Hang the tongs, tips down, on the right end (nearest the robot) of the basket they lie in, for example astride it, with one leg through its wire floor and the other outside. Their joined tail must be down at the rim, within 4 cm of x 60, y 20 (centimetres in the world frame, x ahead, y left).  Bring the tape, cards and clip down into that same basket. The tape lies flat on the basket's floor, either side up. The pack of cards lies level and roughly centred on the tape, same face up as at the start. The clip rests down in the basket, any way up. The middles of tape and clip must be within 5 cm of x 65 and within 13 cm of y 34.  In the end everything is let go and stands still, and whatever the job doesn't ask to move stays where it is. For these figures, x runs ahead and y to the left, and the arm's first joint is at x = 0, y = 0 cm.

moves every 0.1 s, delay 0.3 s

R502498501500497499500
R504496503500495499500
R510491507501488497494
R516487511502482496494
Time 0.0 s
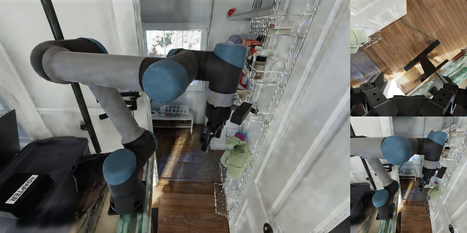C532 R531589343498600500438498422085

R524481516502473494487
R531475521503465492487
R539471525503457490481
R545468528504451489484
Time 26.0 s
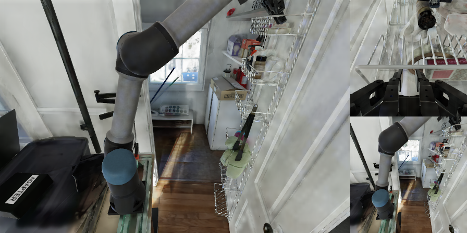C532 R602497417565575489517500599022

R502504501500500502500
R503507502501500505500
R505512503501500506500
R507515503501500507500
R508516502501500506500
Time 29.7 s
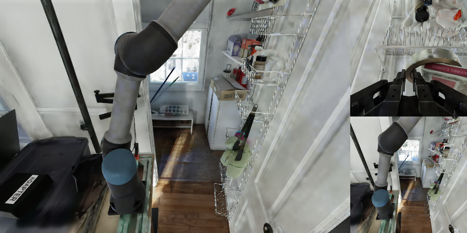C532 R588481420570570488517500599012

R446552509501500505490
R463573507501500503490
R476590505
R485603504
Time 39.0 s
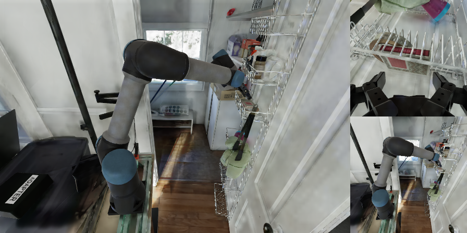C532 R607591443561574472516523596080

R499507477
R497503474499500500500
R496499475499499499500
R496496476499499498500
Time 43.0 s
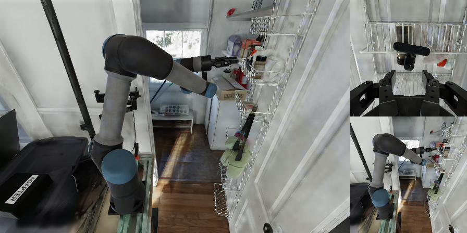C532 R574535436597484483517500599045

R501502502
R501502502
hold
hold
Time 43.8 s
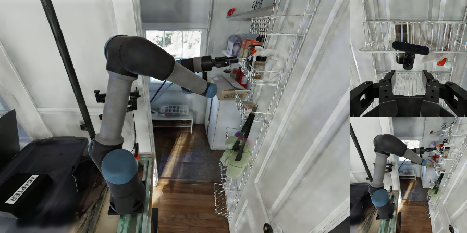C532 R575535436597482483517500599045

R506500498505500498500
R514500497511500496500
R521501495516500494500
R527501494514500494494
R530501494512500495494
R530501494507500497491
R529500494504500498491
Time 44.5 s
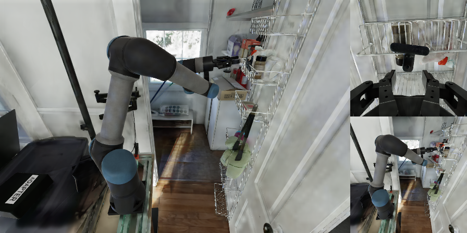C532 R577536436597481482517492598045

R521500495502501499494
R515500496
R508500497501501500462
R505500498500500500464
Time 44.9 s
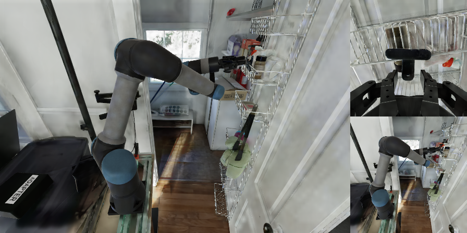C532 R584536435596480481516484597039

R502500499500500500464
R502500499500500500464
R501500499500500500472
R501500500500500500478
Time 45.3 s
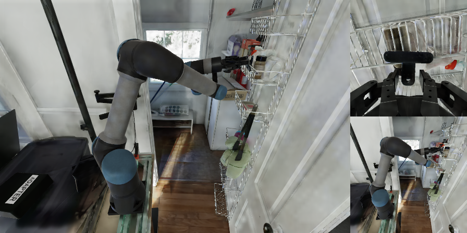C532 R587536434596480480517483597029

R501496500500500500478
R501491500500500500478
R501482500
R500475499
R499471499
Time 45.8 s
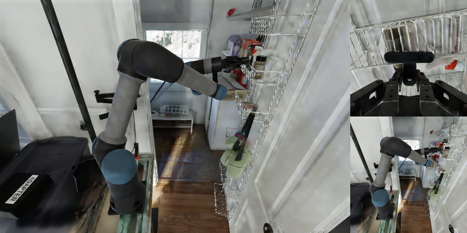C532 R587536434596480480517483597022

R498470498
R498475498
R497481498
R497487498
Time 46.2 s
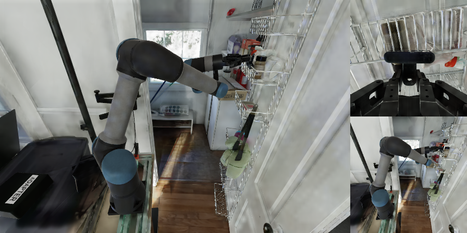C532 R588532434596480480517484597022

R497491498
R497493498
R497494499
R497494499
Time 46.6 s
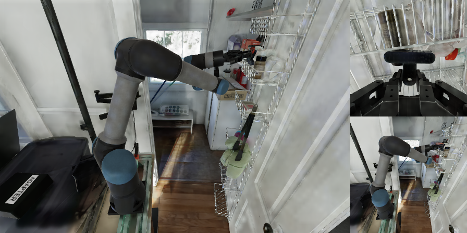C532 R588528434596480480517484597022

R498496499
R499498500
hold
hold
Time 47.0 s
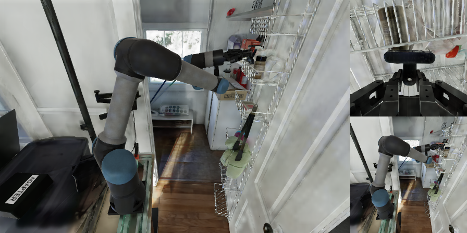C532 R587527434596480480517483597022

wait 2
R494501502
R488501504499500502490
R475503508499499505490
R464506513498499509490
R464518519497499514490
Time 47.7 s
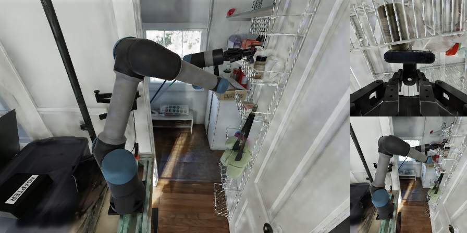C532 R587526434596479480517483597022

R468529524497498518490
R480550532497498525490
R490566539497498530490
R499582545497498535490
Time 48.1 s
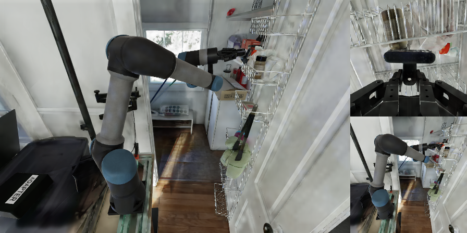C532 R579528438597487481517486598022

R505593548497498539490
R517591542498498538490
R527587535499498537490
R541573523500499533490
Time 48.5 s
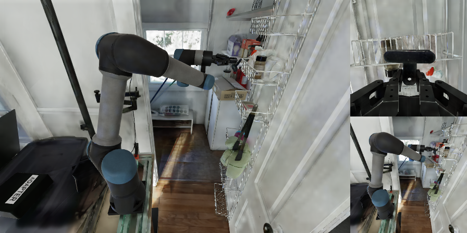C532 R577541446598508484517492598022

R553562512501500529490
R560553504502500525490
R565547498503500521490
R562544495502500517490
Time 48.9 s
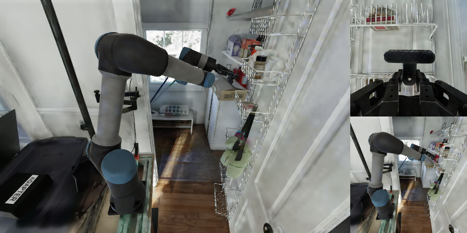C532 R584563456591539485516499599022

R559542493502500513490
R549544493502500513490
R541546493502500515490
R529547494503500517490
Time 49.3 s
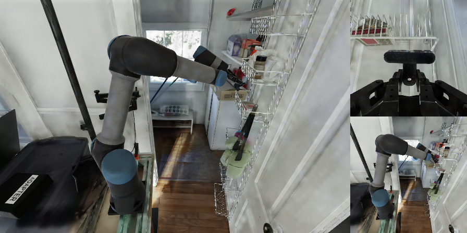C532 R597572456584553486516500599022

R520547495503501519490
R513543497503501518490
R509539497503501517490
R506533498502500515490
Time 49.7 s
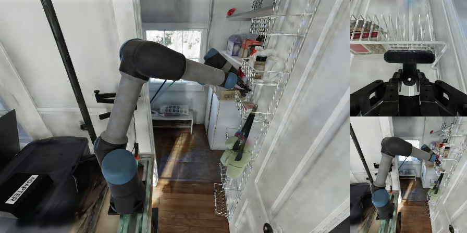C532 R608582455576564488516500599022

R505530498502500513490
R504523498501500510490
R503517499501500507490
R502512499500500504514
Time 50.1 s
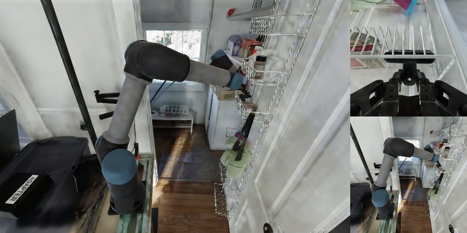C532 R609589455568572489517500599022

R502508499500500502511
R502507499500501501511
R502506499500501501511
R497500500500501501511
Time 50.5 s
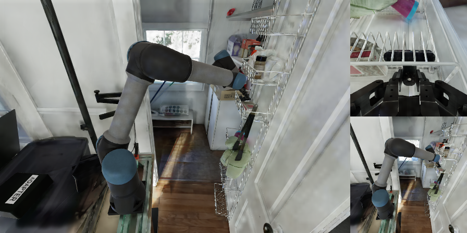C532 R610593455564577490516500599022

R493494501
R486485502500500500500
R480477503500500499500
R468466504499500497500
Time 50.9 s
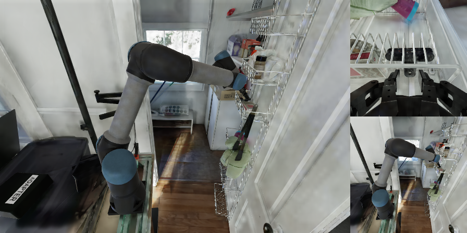C532 R610594455563577489517500599033

R458459504499500496500
R446455502499500495500
R437454499499499495500
R432458495499499495500
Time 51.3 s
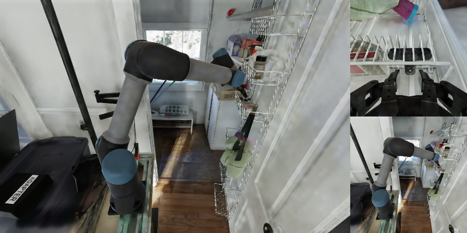C532 R605589455563577489517500598033

R430463491499499495500
R439471490499500496500
R449477490500500496500
R465485492
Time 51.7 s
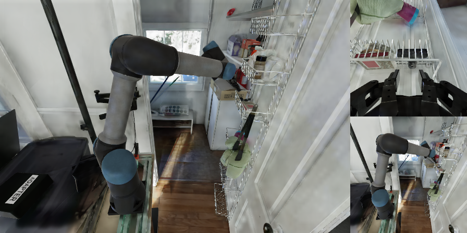C532 R591579455566574488517500599033

R477490495
R486493497
R492495498
R495496499
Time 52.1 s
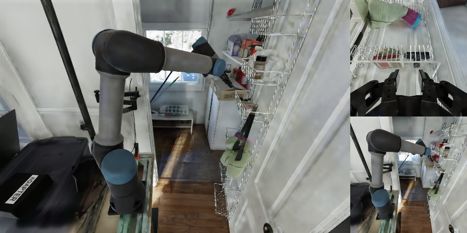C532 R580574453568572488517500599033

R496497499
R497497499
R498498499
hold
